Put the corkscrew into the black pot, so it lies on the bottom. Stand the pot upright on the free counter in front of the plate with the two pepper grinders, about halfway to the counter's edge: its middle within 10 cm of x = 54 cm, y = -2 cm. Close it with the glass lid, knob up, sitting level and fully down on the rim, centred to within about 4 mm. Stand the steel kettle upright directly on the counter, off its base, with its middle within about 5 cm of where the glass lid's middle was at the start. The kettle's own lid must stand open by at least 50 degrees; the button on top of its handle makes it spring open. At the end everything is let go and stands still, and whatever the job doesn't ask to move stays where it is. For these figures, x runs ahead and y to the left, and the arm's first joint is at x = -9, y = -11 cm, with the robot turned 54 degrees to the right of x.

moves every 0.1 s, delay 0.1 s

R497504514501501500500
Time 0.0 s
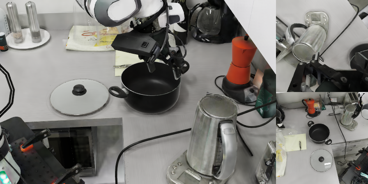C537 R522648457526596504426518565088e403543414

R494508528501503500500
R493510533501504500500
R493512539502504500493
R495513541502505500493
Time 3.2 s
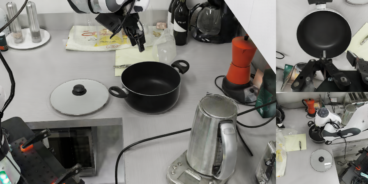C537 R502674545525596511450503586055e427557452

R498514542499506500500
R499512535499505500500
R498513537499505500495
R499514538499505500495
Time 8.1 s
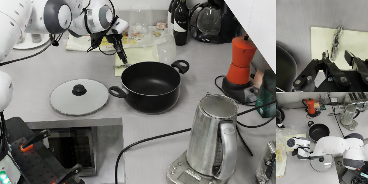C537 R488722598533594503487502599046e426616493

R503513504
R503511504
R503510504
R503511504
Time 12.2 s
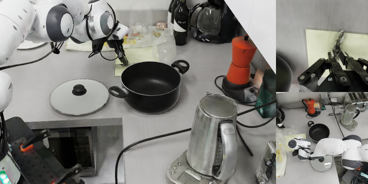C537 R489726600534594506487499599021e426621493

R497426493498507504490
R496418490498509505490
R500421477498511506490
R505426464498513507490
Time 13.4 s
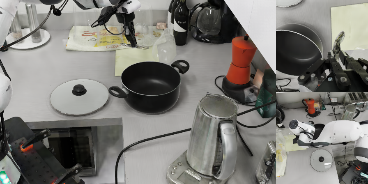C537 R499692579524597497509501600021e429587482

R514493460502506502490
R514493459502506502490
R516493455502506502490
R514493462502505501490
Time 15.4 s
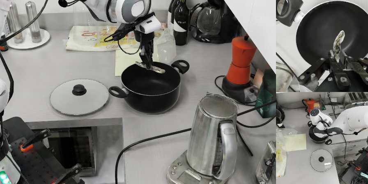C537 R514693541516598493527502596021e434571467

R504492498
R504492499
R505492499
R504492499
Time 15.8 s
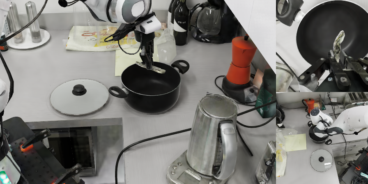C537 R514693541516599494527502596021e434571467

R502495499
R500497499
hold
hold
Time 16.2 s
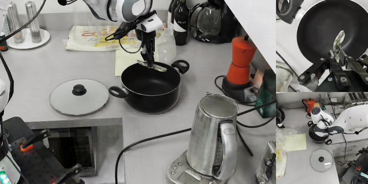C537 R515691540516599495527500596021e434570466

hold
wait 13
R501516501
R501531501
R501531501
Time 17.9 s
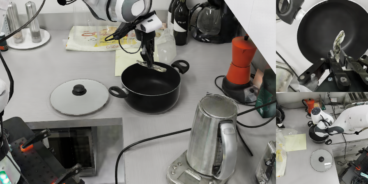C537 R515692540516599495527501596021e434570466

R501540501
R502544502
R502546502
R503547503
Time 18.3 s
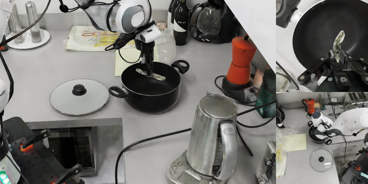C537 R514703540516599495526501596021e436575470

R504543504
R505537505
R505530506
R506521506
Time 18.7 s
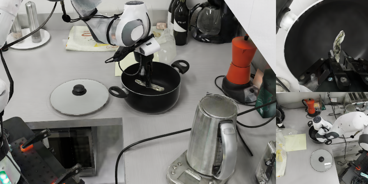C537 R513715539516599495526501597021e438581473

R506517506
R506515506
R505515506
R505514505
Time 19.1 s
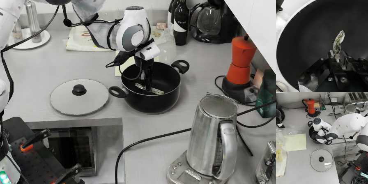C537 R514719539516599495525501597021e439584475

R504514505
R504514505
R504514505
R504513505
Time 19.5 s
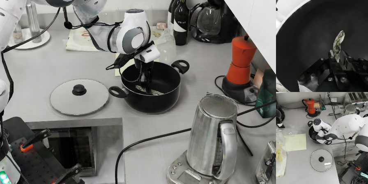C537 R514722539516599495525501597021e439586475

R504511505
R504508504
R504507504501502499522
R504505504501502500522
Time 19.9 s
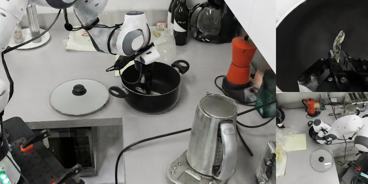C537 R514723539516599495525501597021e440587476

R504505504501502500522
R503505504501502500514
R503506503501502500505
R502505502
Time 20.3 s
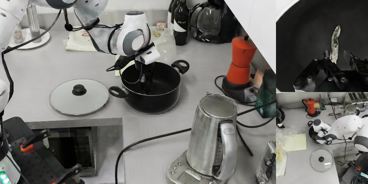C537 R514723540517598495526500596043e440587476

R501504501
R501502501
hold
R499499501
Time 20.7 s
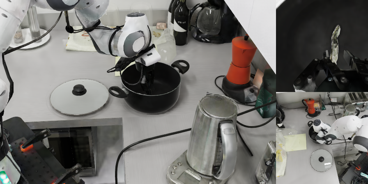C537 R515725540517598495527500596042e440589477

R498499501
R498499500
hold
hold
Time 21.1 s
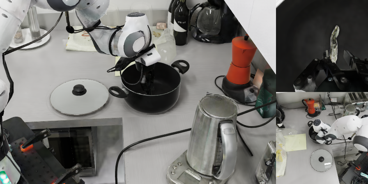C537 R515725541517599496528500596042e441588476

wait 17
R499481498
R499463497
R498442493500500503500
R495428488500500506500
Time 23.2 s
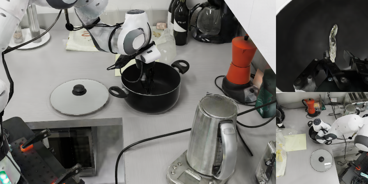C537 R515720541517598497527498596042e440585474

R490426473500499509500
R484429463501499511500
R479453454501499512500
R476474451501500511500
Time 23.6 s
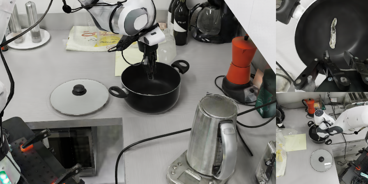C537 R516699535513599498527499596042e437572466

R476491454501500509500
R477499462501500508500
R481501471501500507500
R486500480502500505500
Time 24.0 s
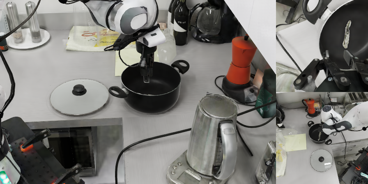C537 R511694521505600497527501596042e435563457

R490499486503500504500
R493499490503500503500
R495499492503500503500
R496499494503500502500
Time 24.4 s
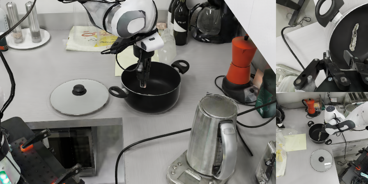C537 R508695515502600497527502596042e434561453

R497499495503500502500
R497499495503500502500
R498498496503501502500
R499498499503501502500
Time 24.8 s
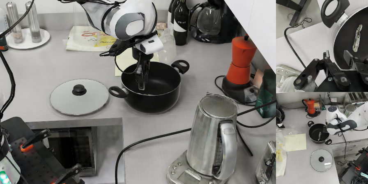C537 R507695512501600497526502596042e433559452

R500498502503501502500
R500498504503500501500
R501498505
R501498505
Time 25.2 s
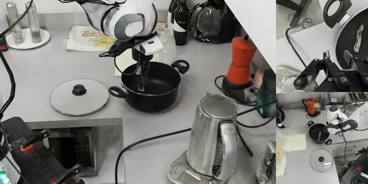C537 R506695511501600498526502596042e433559451

R502498505
R502499504
R502499503
R502500502
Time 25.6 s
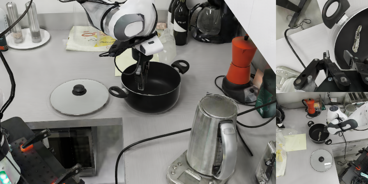C537 R506695512500600500526500596042e433559451

R501500502
R501500502
hold
hold
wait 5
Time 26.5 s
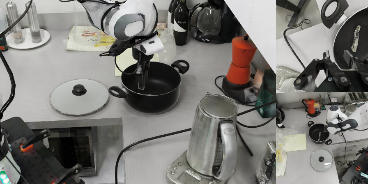C537 R506694512500600500526500596042e433559451

R500516500
R500531500
R501532500
R501535500
R502534500
R503529501
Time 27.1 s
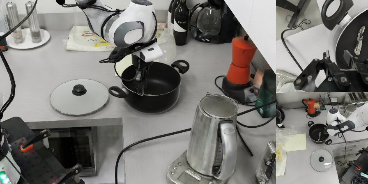C537 R506702512500600500527500596042e436562454

R504525501
R504521502
R504519502
R504514502
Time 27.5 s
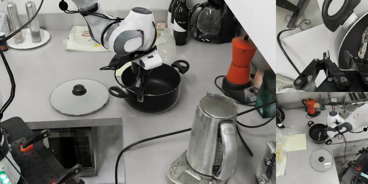C537 R506708511500600500527500596042e438565456

R504510502
R503507502
R503505502
R502504502500500500460
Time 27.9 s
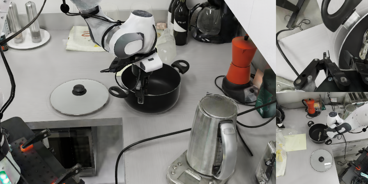C537 R506710512500600500527500596042e439566457

R501503501500500500460
R501502501500500500461
R500501500500500500470
R500500500500500500480
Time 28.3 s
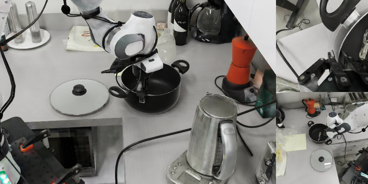C537 R507711512500600500527500596017e440567458

R500500499500500500489
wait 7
R500484499
R500468499
R499450499
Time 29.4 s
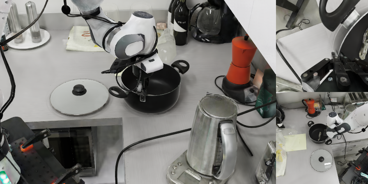C537 R507711512500600500527500596004e439567457

R499432499
R498423498
R499418499
R500434499
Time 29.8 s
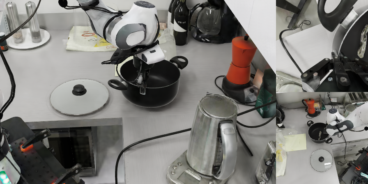C537 R507701512498600500527500596004e436562454

R499452498
R498469497
R498479496
R498482496
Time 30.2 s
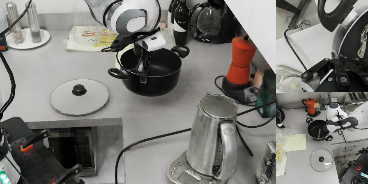C537 R507691513498600501527500596004e433558450

R498482497
R497484499
R497488500
R498494500
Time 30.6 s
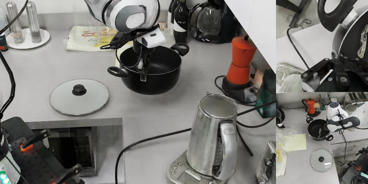C537 R507687512500600500526500597004e431556449

hold
R501503500
R502504501
R503504502
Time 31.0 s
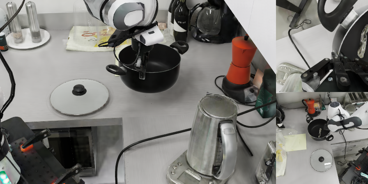C537 R506686511500600500527500596004e429555448

R503503502
R503503503
R489503508500495500497
R475502514500491500497
R470502516500489500497
R461500518501486500497
